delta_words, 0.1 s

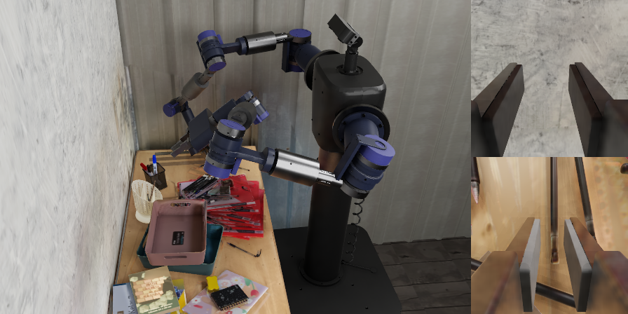R -112 1306 1857, 40 87 -27, -57 0 -82, 14. L -209 944 1418, -78 61 -10, 13 0 -99, 28. Camera 1333, 0 56 83, 100 0 0

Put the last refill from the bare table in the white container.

R down 3 tipaway 0 close 2 L right 1 down 3 away 1 tipaway 0 close 1
